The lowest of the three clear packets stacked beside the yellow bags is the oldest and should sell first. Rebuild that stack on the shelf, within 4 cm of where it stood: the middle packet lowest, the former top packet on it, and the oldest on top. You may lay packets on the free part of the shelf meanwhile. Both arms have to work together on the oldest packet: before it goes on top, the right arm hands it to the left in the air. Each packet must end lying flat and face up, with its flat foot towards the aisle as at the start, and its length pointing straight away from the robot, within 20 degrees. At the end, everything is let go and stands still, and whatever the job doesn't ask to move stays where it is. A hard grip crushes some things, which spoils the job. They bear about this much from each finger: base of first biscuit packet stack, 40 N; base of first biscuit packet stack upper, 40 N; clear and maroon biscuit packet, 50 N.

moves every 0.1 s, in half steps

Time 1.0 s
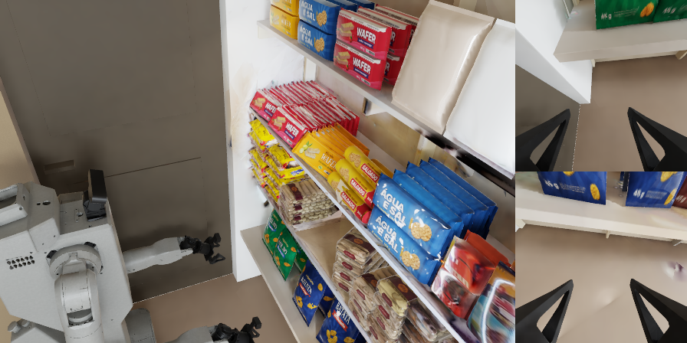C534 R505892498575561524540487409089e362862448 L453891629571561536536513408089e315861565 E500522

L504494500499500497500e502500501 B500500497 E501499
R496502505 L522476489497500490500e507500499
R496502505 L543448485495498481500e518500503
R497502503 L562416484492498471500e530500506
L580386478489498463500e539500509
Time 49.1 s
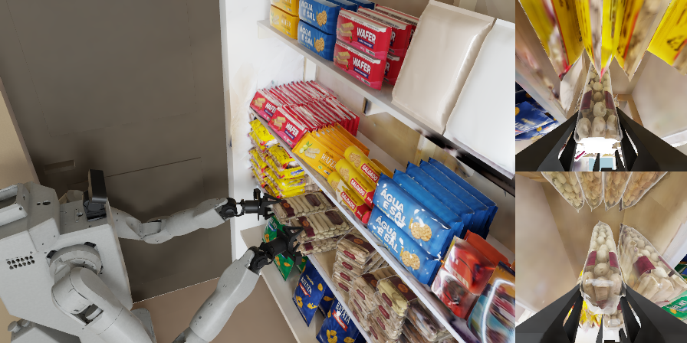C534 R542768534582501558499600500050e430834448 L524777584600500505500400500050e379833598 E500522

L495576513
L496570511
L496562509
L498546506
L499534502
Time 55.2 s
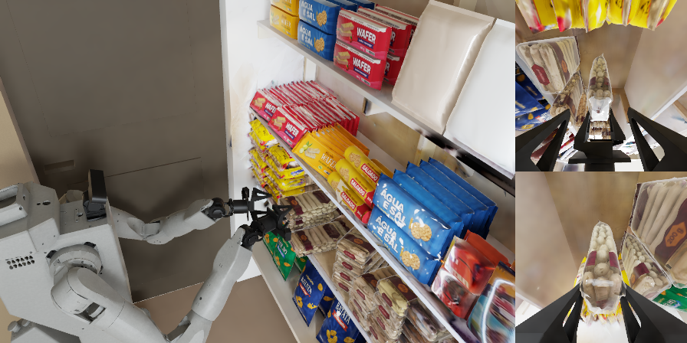C534 R532761556580500560499600500050e434831462 L513761568600500509500400501089e383831595 E500522

R499498504e507494494 Le500490517
Re506494491 L498500510
L499502508
L499502504
hold
hold
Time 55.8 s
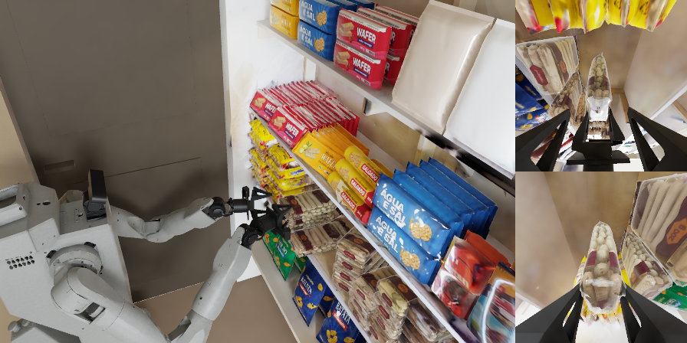C534 R532761557580501560499600500050e434830461 L513760568600500509500400501089e383830597 E500522

hold
hold
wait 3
L520500499
L537500498
L546500497500500500495
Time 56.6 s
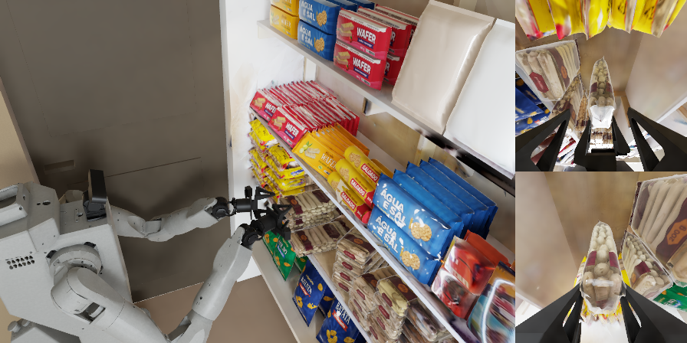C534 R532760557580501560499600500050e434830461 L518762571599500511500400500088e384829597 E500522

L539496489500502500495
L532494485500502500491
L526494489500502500491
L523496492500502500491
L519496490500502500491
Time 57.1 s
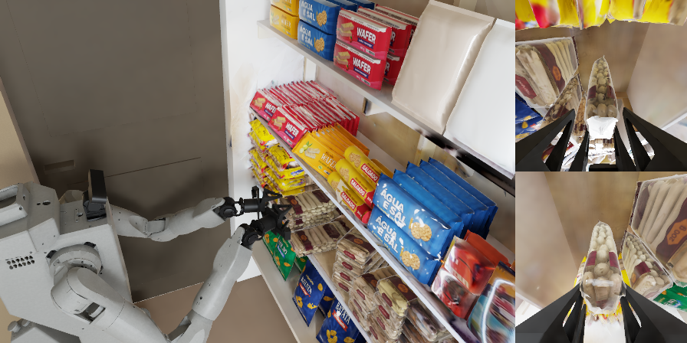C534 R532760557580501560499600500050e434830461 L524762570599501511501400500072e389826595 E500522

L517496489498502499492e513488501
L517496489e512488503
L516496493
L513496499
L508498497500500500495
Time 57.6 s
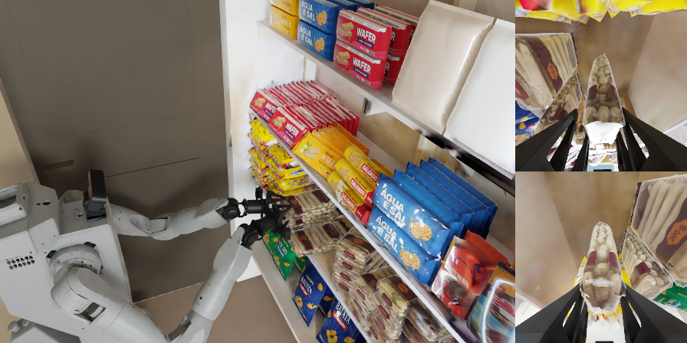C534 R532760557580501560499600500050e434830461 L528762569599501510501400500065e390824595 E500522

L503496493500500500495
L502496494500500500491
L502498494500502500491
L502498494500502500491
L501502496500500500491
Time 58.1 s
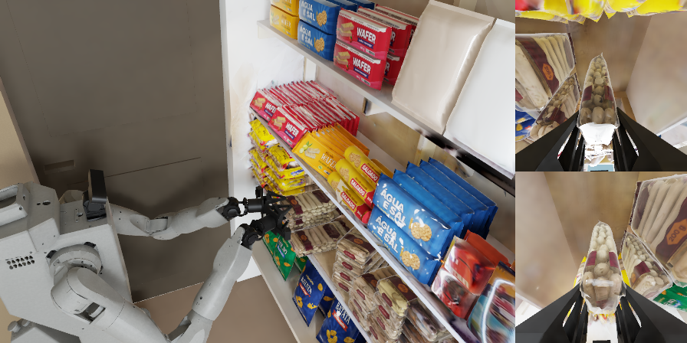C534 R532761557580501560499600500050e434830461 L528760569599499510499400500051e391824595 E500522

L501502498500500500491
L501502498500500500495
L501502498500500500495
L500500500500500500495
L501500498500500500506
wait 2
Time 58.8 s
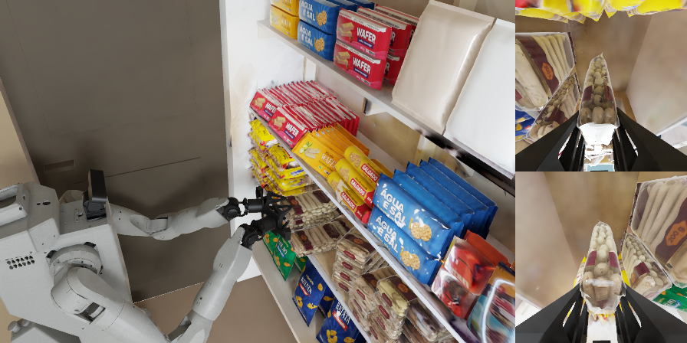C534 R532761557580501560499600500050e435830461 L528760569599499510499400500050e391824595 E500522

R500498500500498500540
R500498500500498500540
R500504500499500502528
R499510502499500502508 L497492501
R499510502 L498492499
